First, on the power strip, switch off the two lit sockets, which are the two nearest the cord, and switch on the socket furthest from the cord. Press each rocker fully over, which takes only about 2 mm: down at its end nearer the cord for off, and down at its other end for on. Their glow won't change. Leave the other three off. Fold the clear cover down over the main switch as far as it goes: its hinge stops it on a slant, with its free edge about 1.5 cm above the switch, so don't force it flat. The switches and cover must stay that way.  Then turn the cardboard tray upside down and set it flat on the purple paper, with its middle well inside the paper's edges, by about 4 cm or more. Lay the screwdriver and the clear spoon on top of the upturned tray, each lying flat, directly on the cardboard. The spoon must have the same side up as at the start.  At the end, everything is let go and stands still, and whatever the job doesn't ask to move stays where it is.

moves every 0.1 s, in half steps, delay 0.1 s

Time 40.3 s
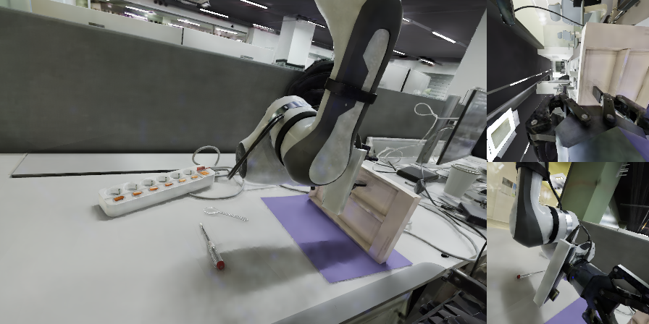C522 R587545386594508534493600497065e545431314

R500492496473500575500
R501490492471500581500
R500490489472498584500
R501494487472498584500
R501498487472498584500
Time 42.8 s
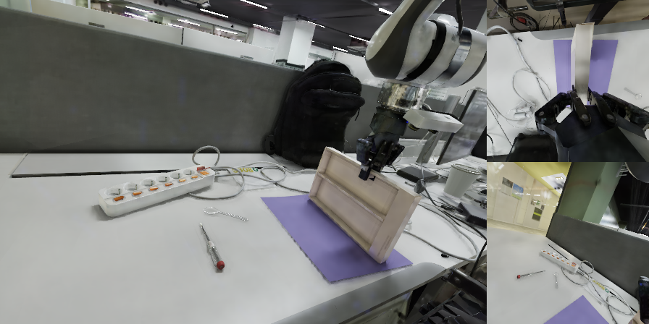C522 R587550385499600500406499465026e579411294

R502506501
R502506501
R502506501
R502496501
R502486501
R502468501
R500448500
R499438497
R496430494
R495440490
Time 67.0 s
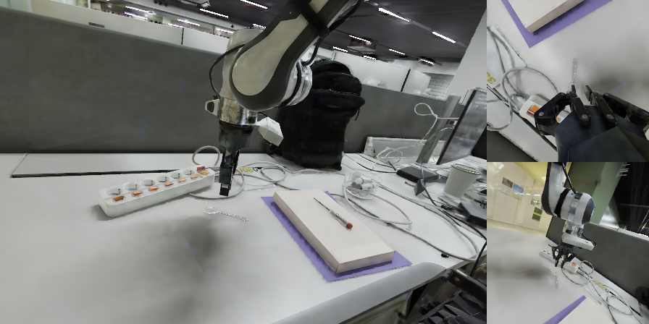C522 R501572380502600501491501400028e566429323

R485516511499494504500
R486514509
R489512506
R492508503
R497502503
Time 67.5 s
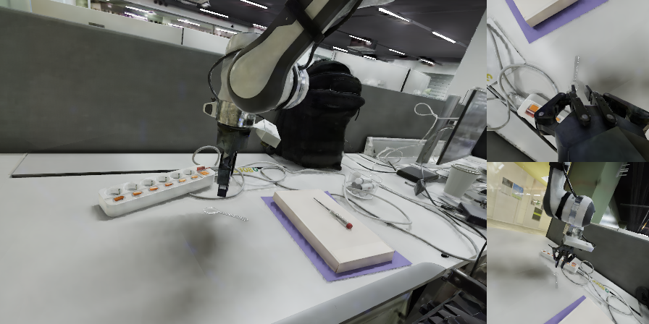C522 R499573381500600500493500400028e566431325

hold
hold
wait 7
R503498499
R503498497
R503498497
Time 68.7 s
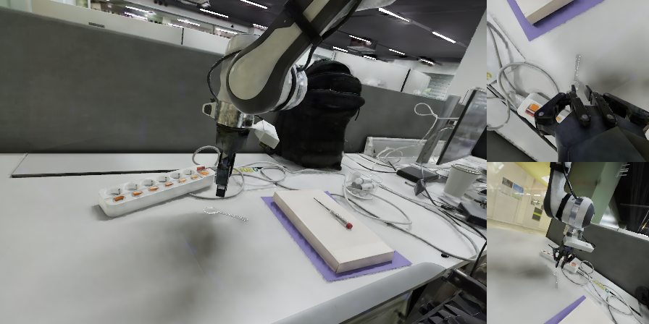C522 R498574382500600500494500400028e566431326

R503498497
R501498496
R501500496
hold
hold
hold
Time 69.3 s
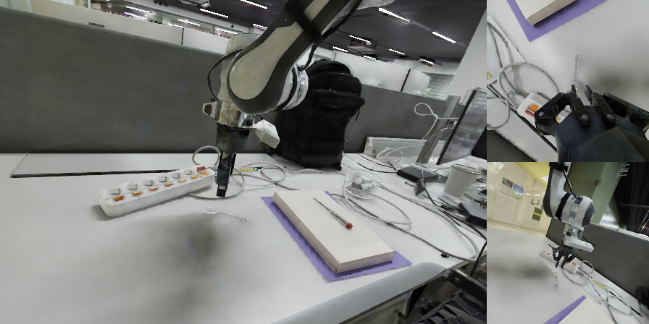C522 R499574381500600500494500400028e566431325

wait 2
R506514502500504500500
R514526503
R524548505498510499500
R530566505498512499500
R525574503497512501500
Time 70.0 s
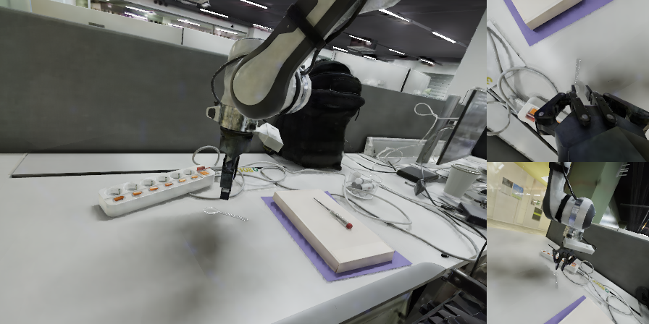C522 R502576382501600501492501400028e565431326

R516574502499512502500
R504564501499508502500
R496552500499506502500
R491540501
R490534505
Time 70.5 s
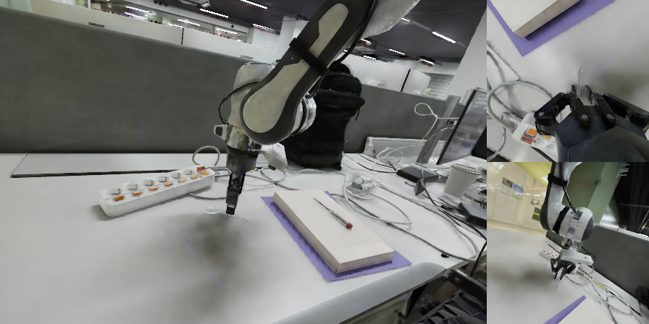C522 R507586382501600501488501401028e565436329

R489532506
R489532506
R488528508
R488524508
R488520508497504501472
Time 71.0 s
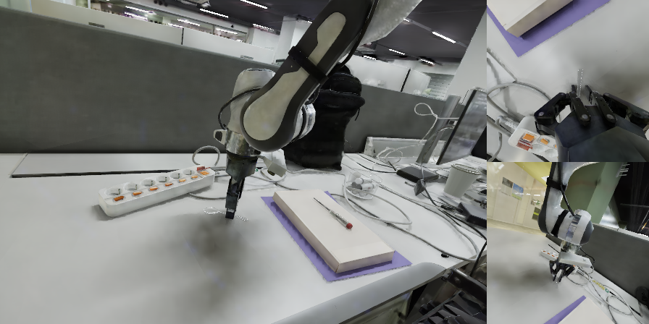C522 R507588381500600501488501401028e564437330

R488518508497504501472
R489518506497504501475
R490516505498504499484
R493514502498502499491
R494514498498502499491
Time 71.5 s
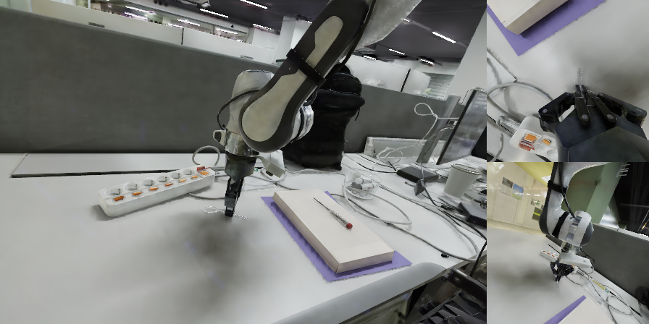C522 R506589383500600501487501401009e564438331

R497514497498502499491
R497514497
R497514497
R498514495
R498514495
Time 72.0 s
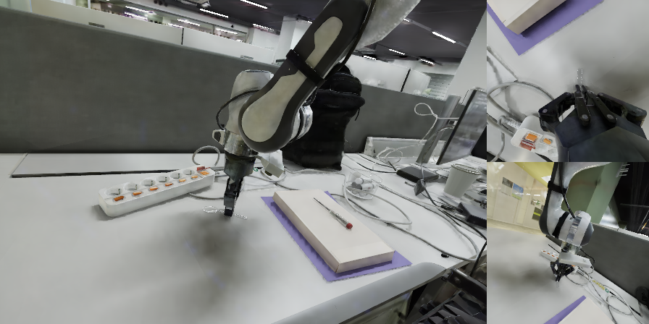C522 R505589383500600501486501401009e564438331

R498514495
R498514495
R498514495
R498514495
R498514493
R498514493
R500514494
R500514494
R500514494
R500514494
R500514494
R500514494
R500514494
R500500494
R500486494
R500450494
R500414494
R523382496496508499491
R553362497498516499491
R602386492499532497491
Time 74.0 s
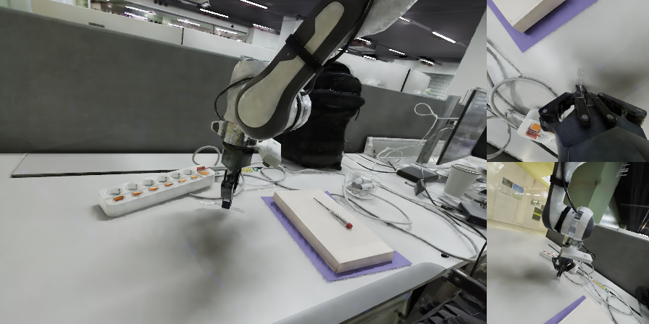C522 R503582384499600500482500402009e566435329

R641420484499544497491
R664452475497552497491
R667470472499560497491
R664474475501564498491
R659474477503566499491
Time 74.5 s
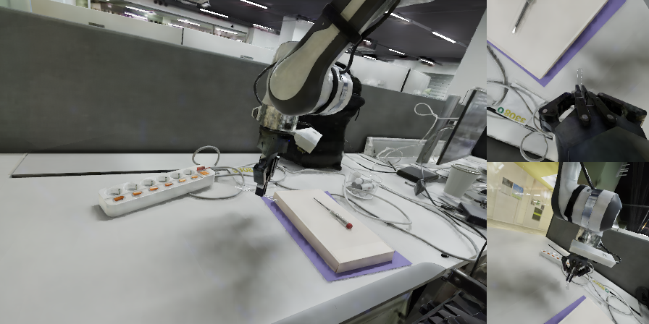C522 R526573386500600498454499411009e575425320

R654472478503566499491
R653472482504566500491
R631484482504556500491
R610498480504548500491
R572516480504534500491
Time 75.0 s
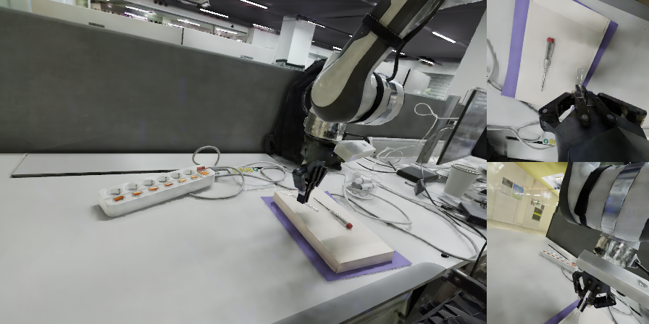C522 R553573385500600498424499435009e581422316

R541530482504522500491
R518532486502512501491
R506530490
R502524494
R503518499
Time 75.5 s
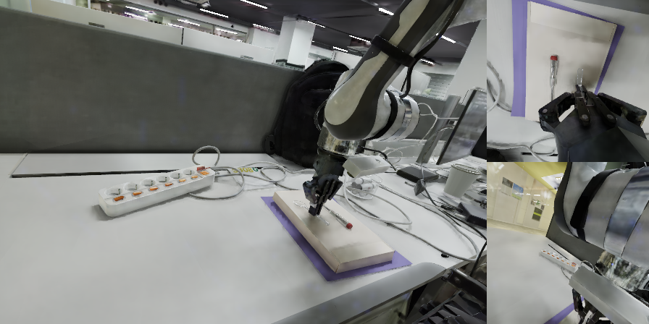C522 R560579383500600498417499445009e583423318

R504508501
R505500504
R505498504504500500521
R505498504504500500521
R505498504504500500520
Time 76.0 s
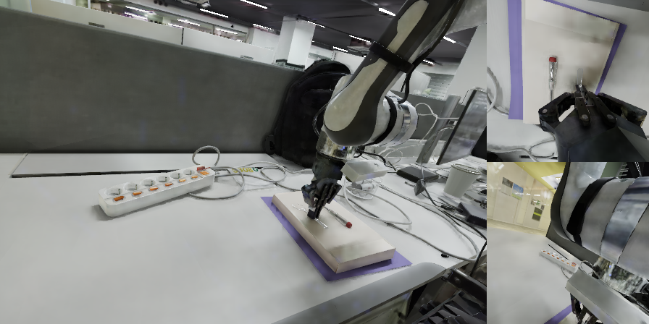C522 R560581383500600498417499445014e582425320

R506498502503500499512
R506496500
R505496498
R505496498
R505496498
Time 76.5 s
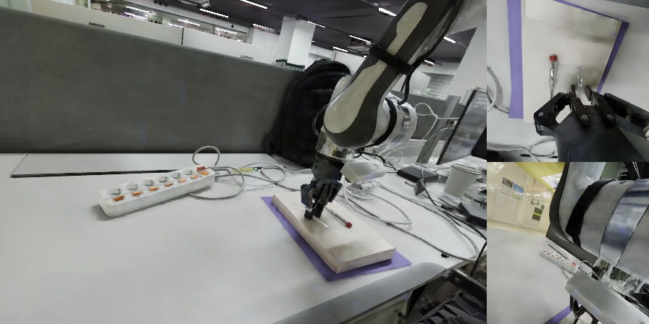C522 R560582383500600499417500445030e582425320

R505496498
R503496497
R501496496
R501496496
R501496496
R501496496
R500496496
R500496496
R500496496
R499498497
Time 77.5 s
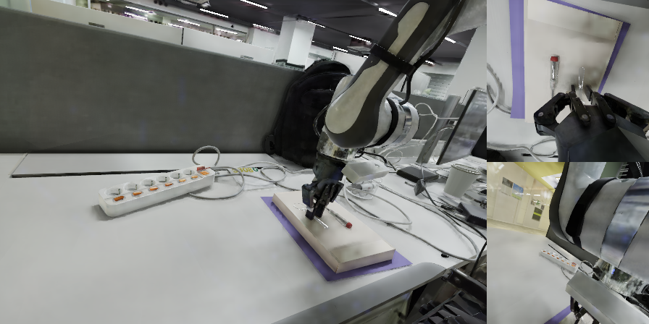C522 R561581383500600500417500445030e582425320

hold
hold
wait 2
R497488501
R497478501
R498454499
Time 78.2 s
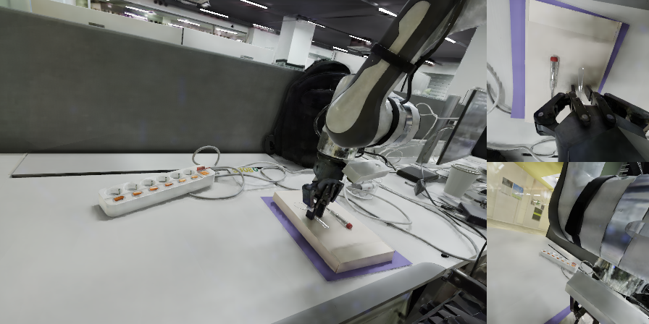C522 R561581383501600500417500445030e582424319

R499434497
R500408496497500501529
R502388494497500501529
R505384491499500502540
R506386490499498502539
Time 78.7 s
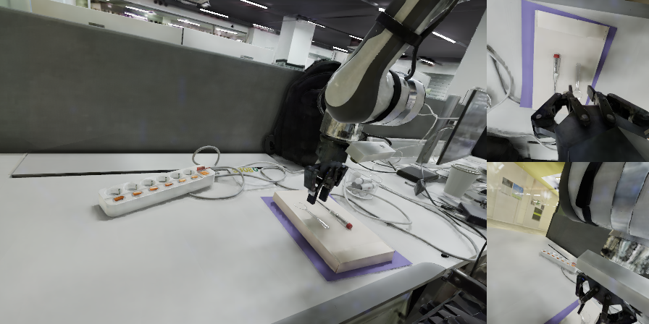C522 R560568385501600501416501446045e581418310

R505410487497498501538
R505432487497498501530
R502462488497498503521
R501482492497496503513
R500496494496496505500
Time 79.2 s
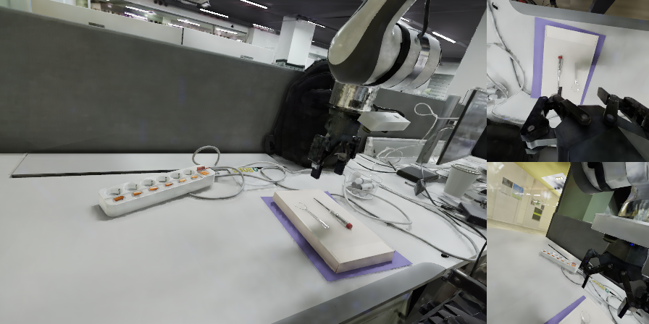C522 R561554384502600501416502446086e578412297

R498500495496498505500
R497500497496498505500
R496498499
R497498501
R497498503
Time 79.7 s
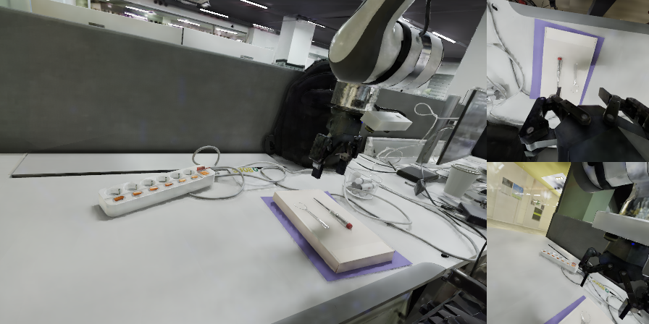C522 R561554383501600500416501445088e578412296

R499498504
R498498506
R498498506
R499498504
hold
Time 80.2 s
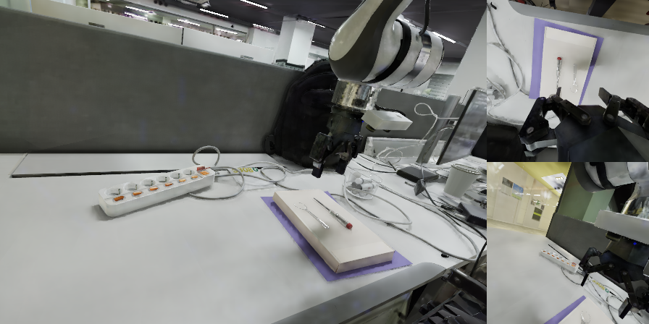C522 R561553383500600500417500445088e578412296

hold
hold
hold
hold
hold
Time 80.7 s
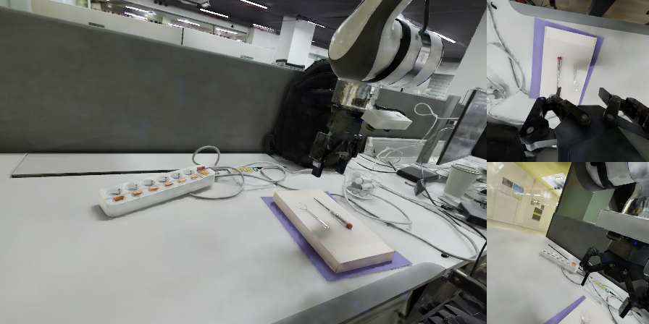C522 R561553383500600500417500445088e578412296

hold
hold
hold
hold
hold
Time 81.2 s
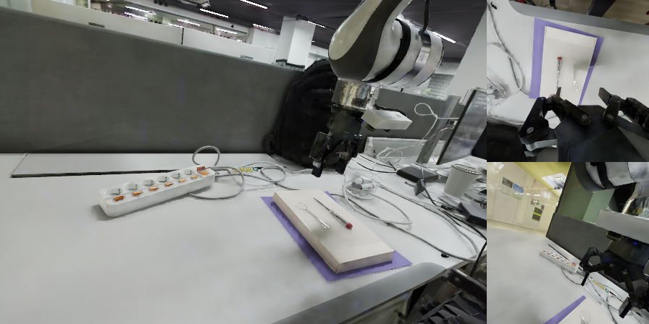C522 R561553383500600500417500445088e578412296

hold
hold
hold
hold
hold
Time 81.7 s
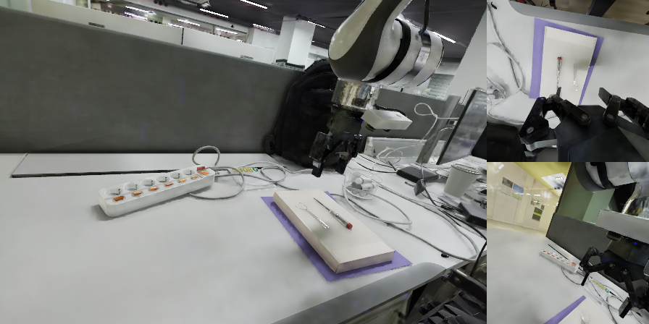C522 R561553383500600500417500445088e578412296

done
